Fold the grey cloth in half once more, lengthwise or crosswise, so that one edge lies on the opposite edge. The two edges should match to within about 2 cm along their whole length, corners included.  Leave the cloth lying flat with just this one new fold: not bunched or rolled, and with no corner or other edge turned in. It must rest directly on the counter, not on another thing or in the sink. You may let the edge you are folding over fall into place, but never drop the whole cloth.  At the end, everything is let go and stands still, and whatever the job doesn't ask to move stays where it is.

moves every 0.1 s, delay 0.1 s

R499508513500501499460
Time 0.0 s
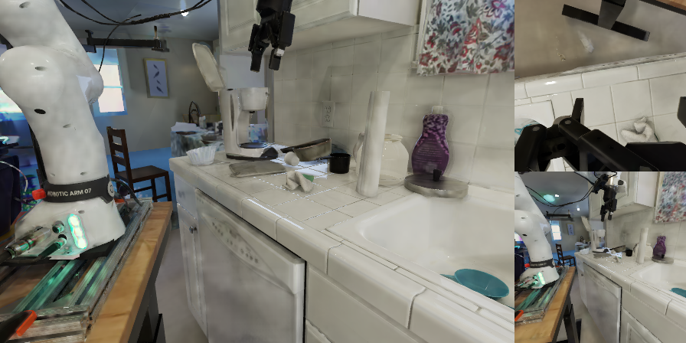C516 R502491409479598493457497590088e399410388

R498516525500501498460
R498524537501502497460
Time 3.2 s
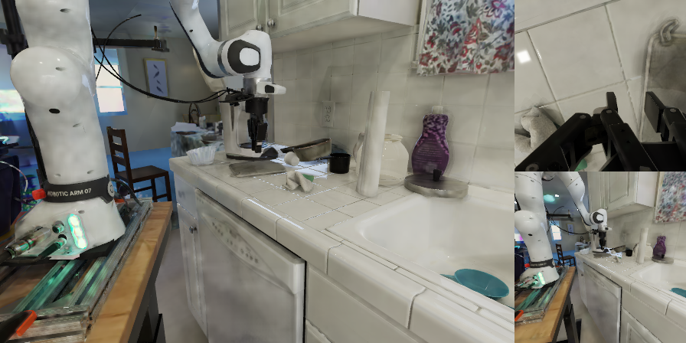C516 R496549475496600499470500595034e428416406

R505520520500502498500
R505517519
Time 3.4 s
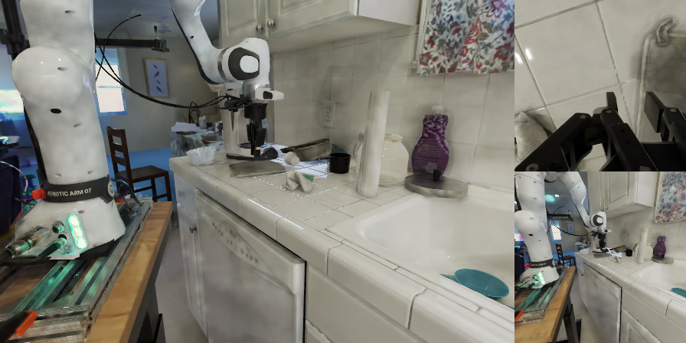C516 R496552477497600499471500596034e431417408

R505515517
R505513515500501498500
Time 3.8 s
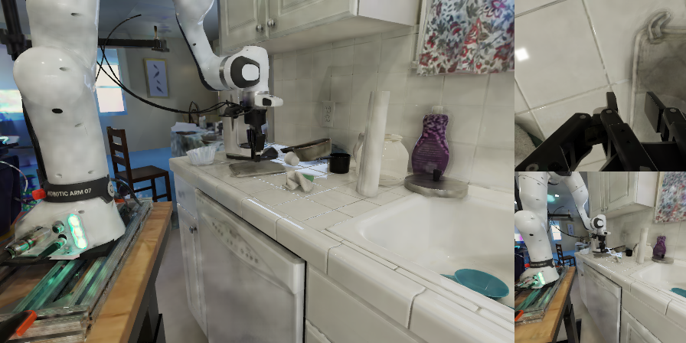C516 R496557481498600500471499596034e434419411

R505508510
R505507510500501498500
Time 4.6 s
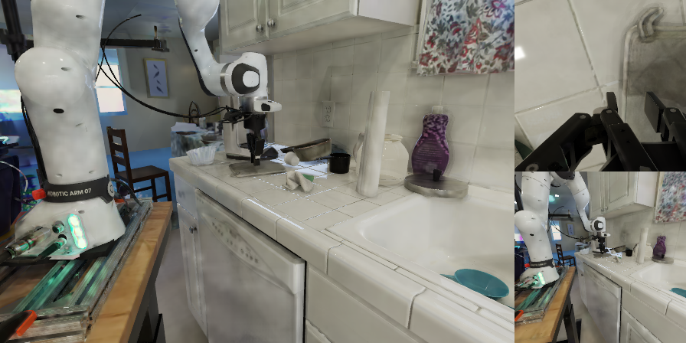C516 R496560484498600501472499596034e437421412

R506500502
R505500502
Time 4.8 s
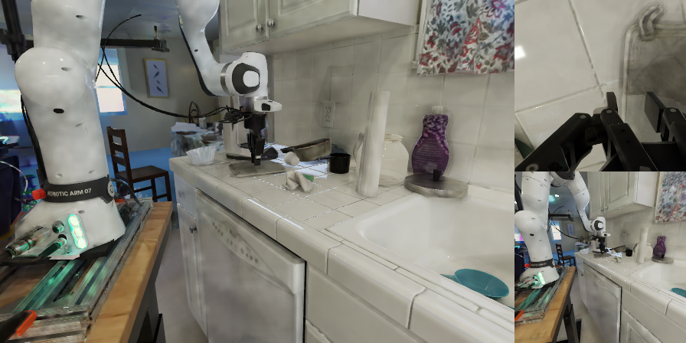C516 R496560484499600501472499596034e437421413

R503500502
hold
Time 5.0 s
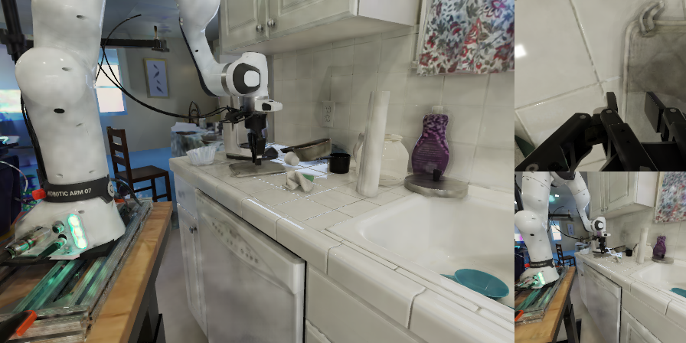C516 R497560484500600500472499596034e437421413

hold
hold
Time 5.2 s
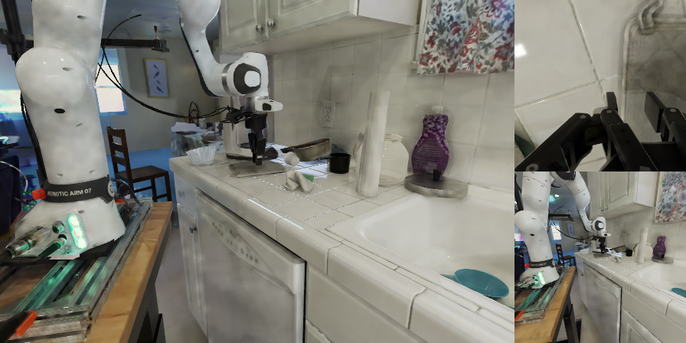C516 R497560485500600500472499596034e437421413

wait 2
R500503500499501500500
R500505500
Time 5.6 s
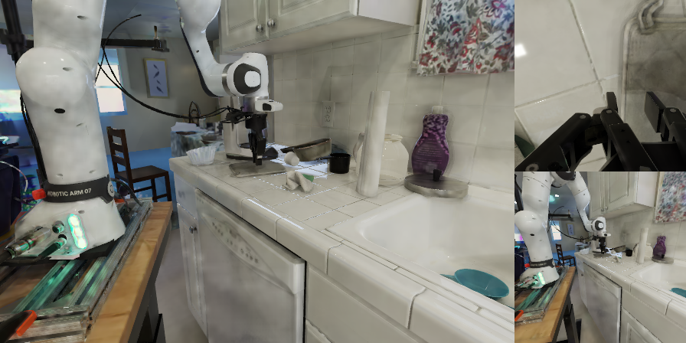C516 R497560485500600500473500596034e438422413

R500505500
R500507501
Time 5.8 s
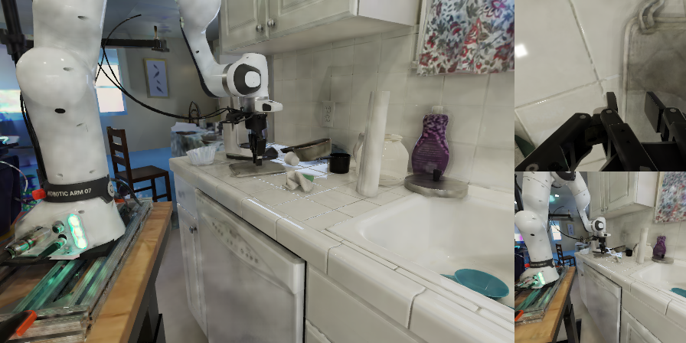C516 R497561484500600500473500596034e438422414

R501508502
R502506502
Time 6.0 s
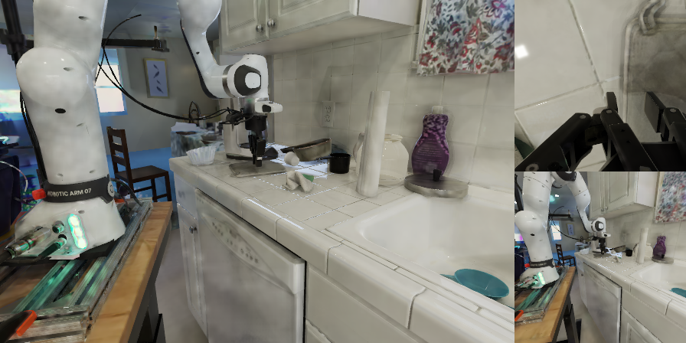C516 R497562484500600499473501596034e438422414

R502507503500501500500
R502508504
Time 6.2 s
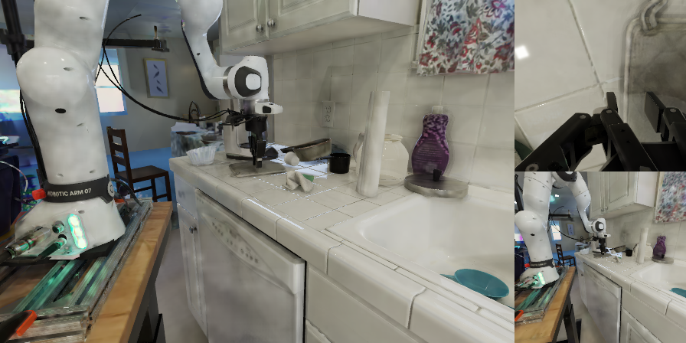C516 R497562484499600499473501596034e439423414

R502507503
R501508503
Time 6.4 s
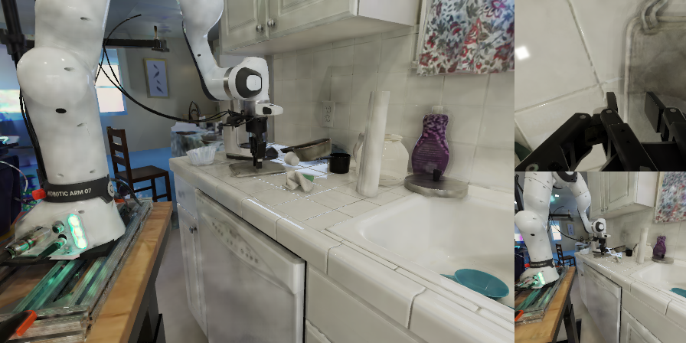C516 R497563485499600499474501597034e440423415

R501509502
R501508502
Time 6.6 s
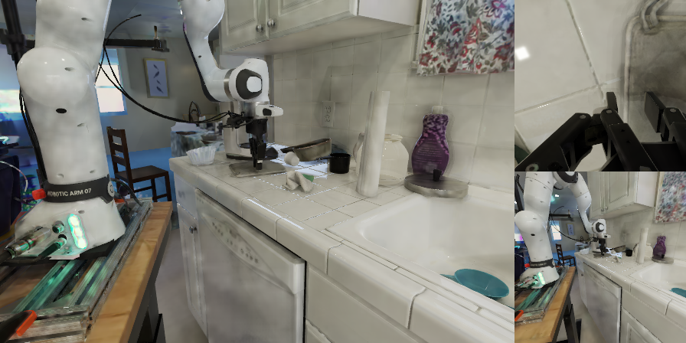C516 R497565485499600499474501597034e440424415

R501509502
R501509502
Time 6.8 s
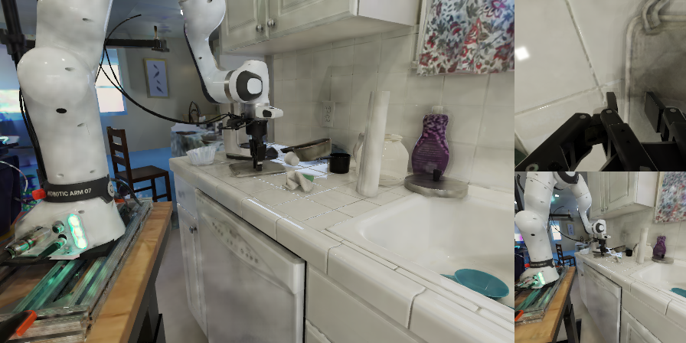C516 R497566485499600498474501597034e441424416

R501508502
R501509502
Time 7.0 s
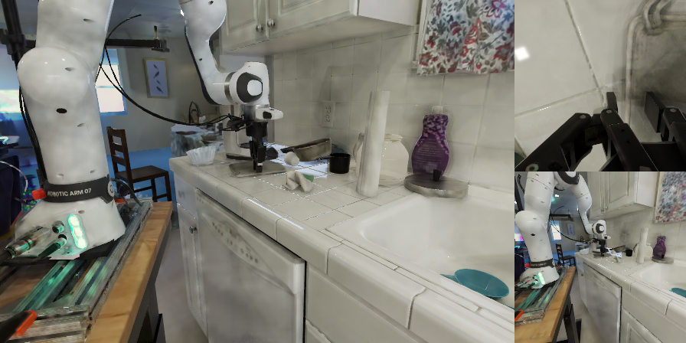C516 R497567485499600498474501597034e442425416

R501509502
R501510502
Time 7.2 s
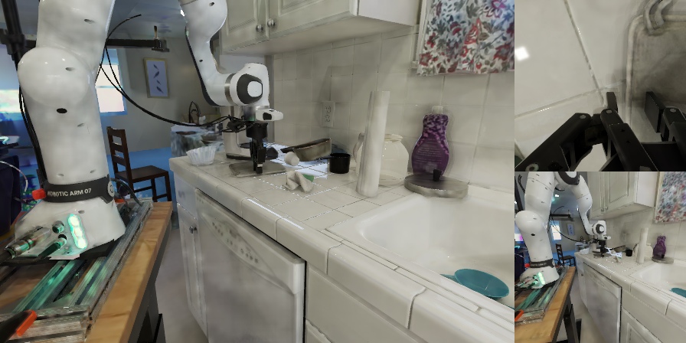C516 R498568485500600499474501597034e442425416

R501512502
R500514501
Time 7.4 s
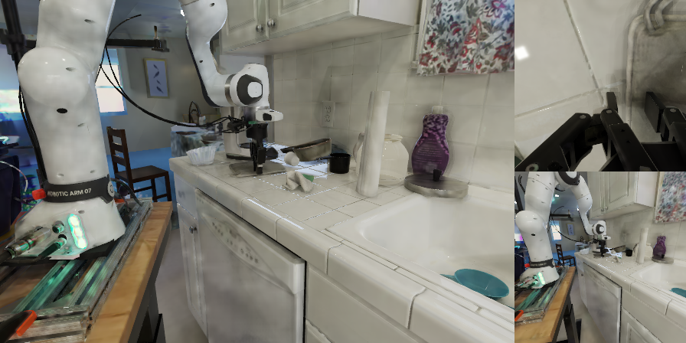C516 R498568485500600499474501597034e442425417

R500500500
R500500500
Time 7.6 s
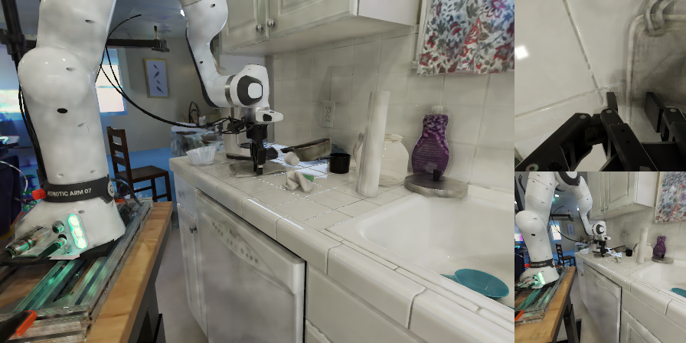C516 R498569485500600499474501597034e442426417

hold
hold
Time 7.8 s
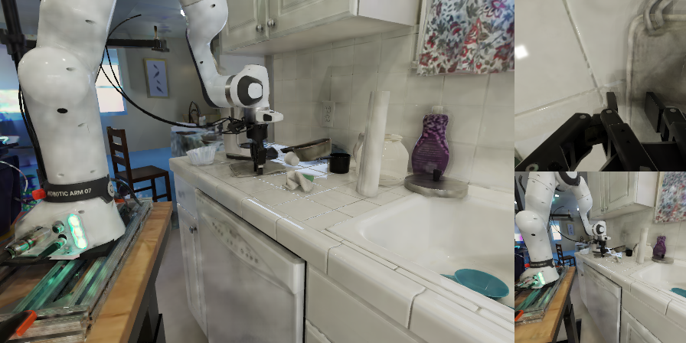C516 R498568485500600499474501597034e443426417

R499499499500500500467
R499498499500500500467
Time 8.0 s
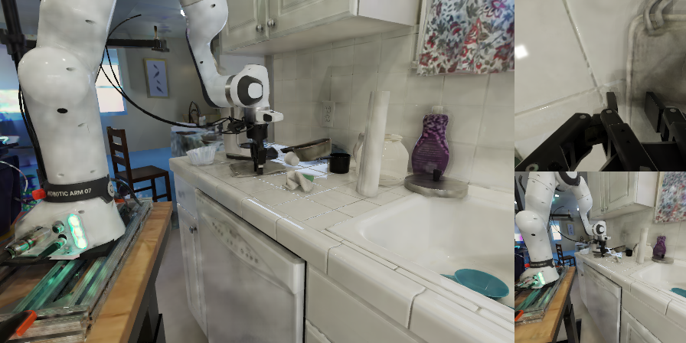C516 R498568485500600499474501597030e443426417

R498499498500500500470
R497500497499500501480
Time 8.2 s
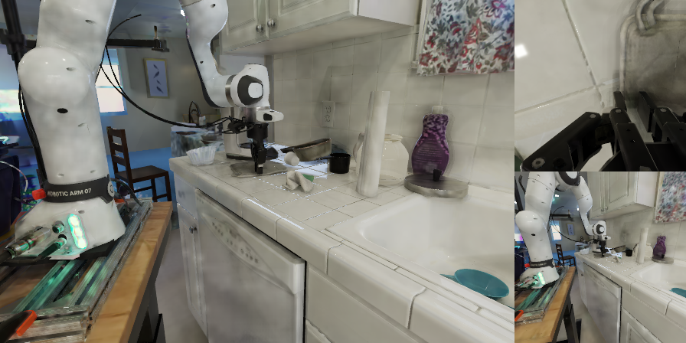C516 R499568486500600499474501597015e443426417

R497500497499500501489
R497500497499500501491
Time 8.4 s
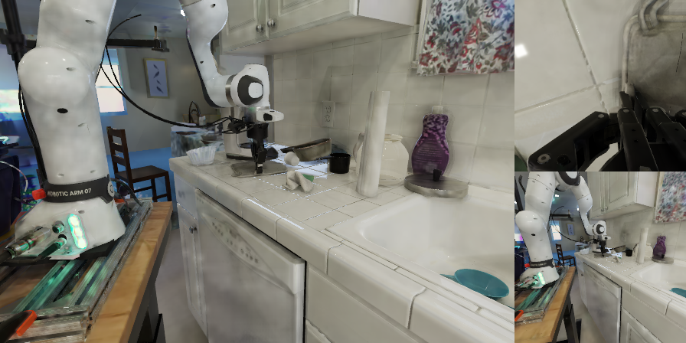C516 R499568486500600499474501597009e443426417

R497500497499500501491
R497500497499500501491
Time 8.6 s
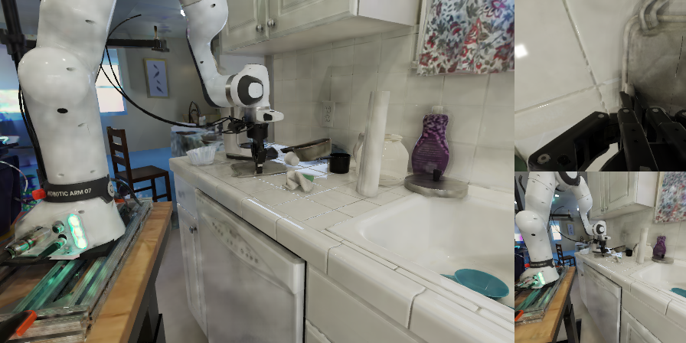C516 R498568486500600499474501597009e443426417

R497500498
R498499498
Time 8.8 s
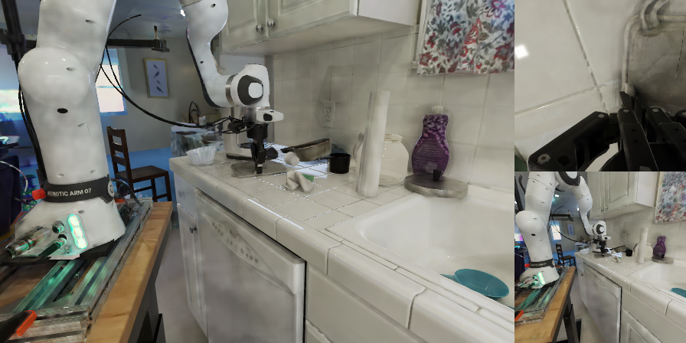C516 R498568485500600499474501597009e443426417

R498499499
hold
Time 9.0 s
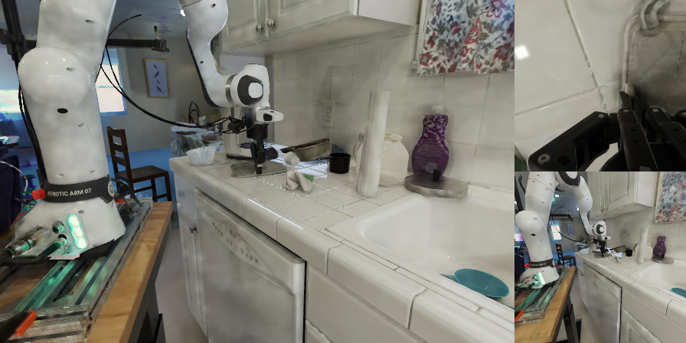C516 R498568485500600498474502597009e442426417

hold
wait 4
R499484500
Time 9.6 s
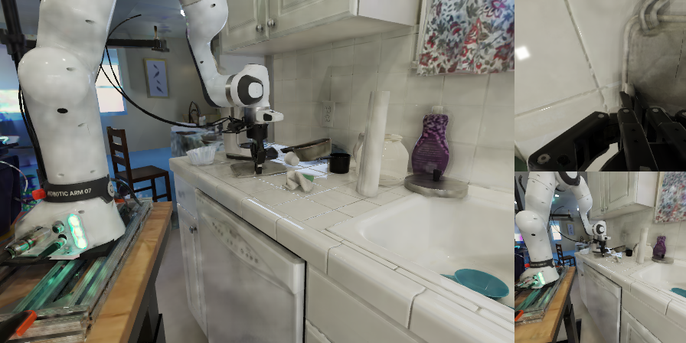C516 R498568485500600498474502597009e442425417

R500468499
R501454497
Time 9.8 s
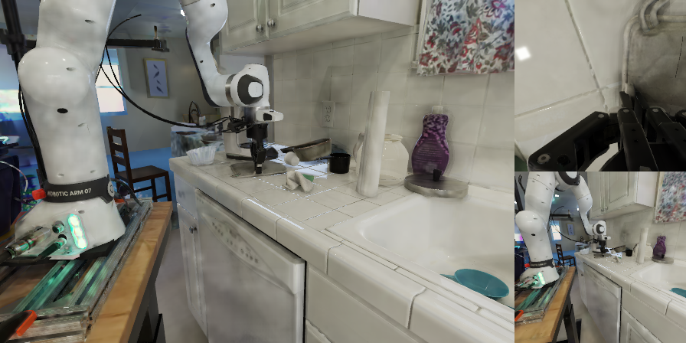C516 R498567485499600497474502597009e441424416

R503445496
R503442497
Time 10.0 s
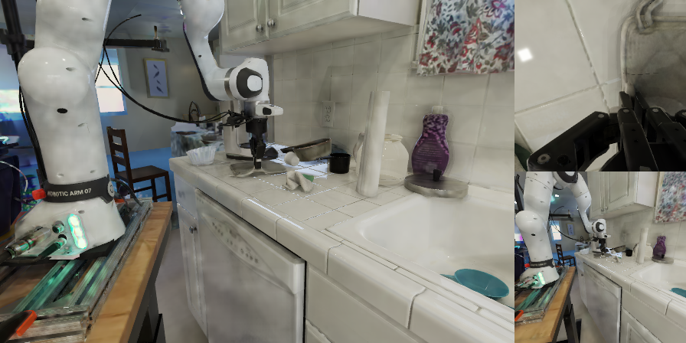C516 R498559485499600497475503597009e438422414

R502443500
R498452512
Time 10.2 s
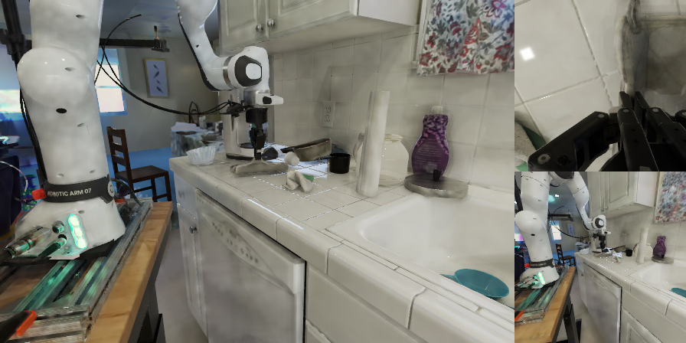C516 R498553484499600497475503597009e434420412

R495459525
R492475537
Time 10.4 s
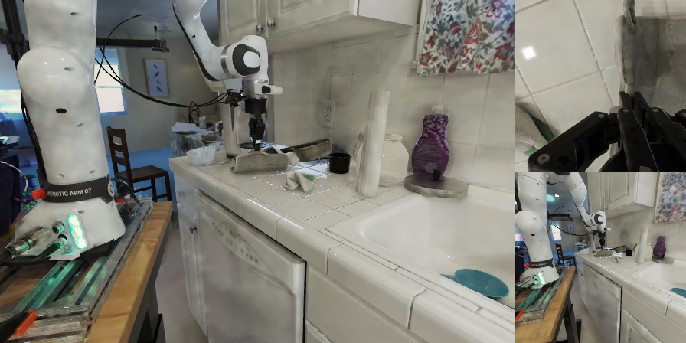C516 R497544486500600497474503597009e430418410

R491488546
R494497537
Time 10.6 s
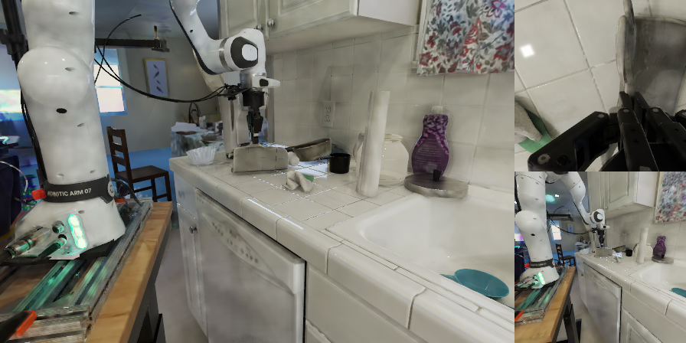C516 R494541491500600497473503596009e429417411

R496507540
R498514542
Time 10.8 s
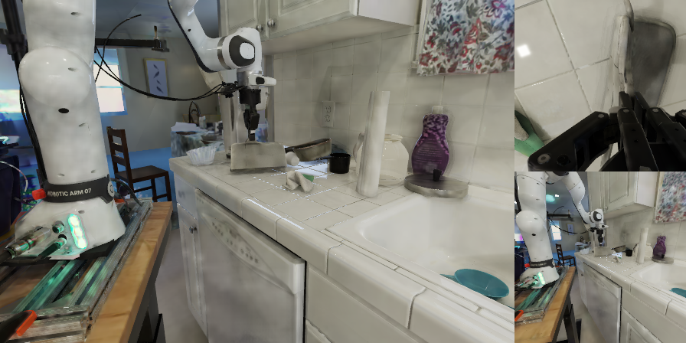C516 R492540496500600498473502596009e430418412

R502513534
R502518537
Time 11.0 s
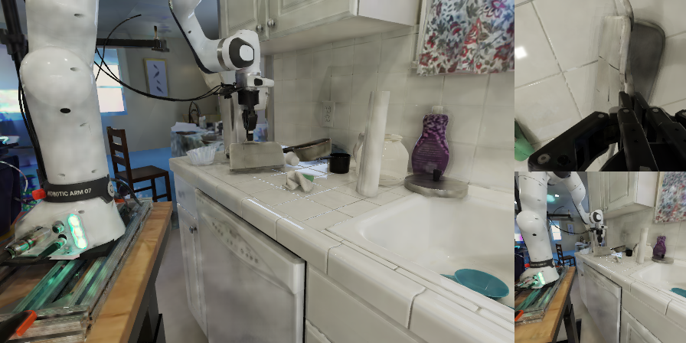C516 R490542501499600498473501596009e431419415

R502522540
R504518533
